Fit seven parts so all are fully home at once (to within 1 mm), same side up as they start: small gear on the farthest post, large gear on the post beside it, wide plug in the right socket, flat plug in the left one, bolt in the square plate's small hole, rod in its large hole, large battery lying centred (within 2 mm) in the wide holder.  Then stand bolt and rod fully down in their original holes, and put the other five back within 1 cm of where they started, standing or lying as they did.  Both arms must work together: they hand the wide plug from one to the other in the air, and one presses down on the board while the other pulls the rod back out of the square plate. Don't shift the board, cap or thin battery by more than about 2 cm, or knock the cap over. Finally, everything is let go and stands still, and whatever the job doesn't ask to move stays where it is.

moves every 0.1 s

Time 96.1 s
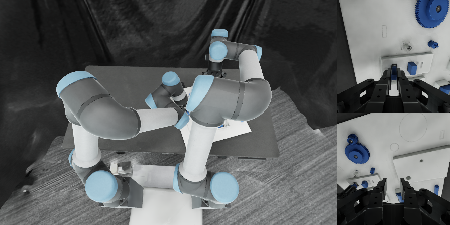C563 R559733407499590456600500499025 L524752379533594489592470525008

L498504501
L499504501
L500503501500500505491
L501503501500500509491
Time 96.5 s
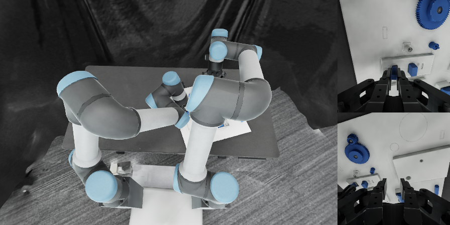C563 R559733407499590456600500499025 L523753380530595489593473525008

L501503500501500512491
L501504499501500512491
L501504499501500511491
L501504499500500510491
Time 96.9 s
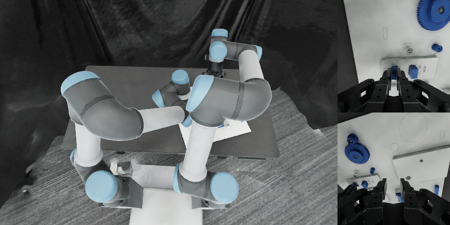C563 R559733407499590456600500499025 L524753380517598490596486525008

L501504498500500509491
L501505498501500509491
L501505498501500509491
L501505499500500507491
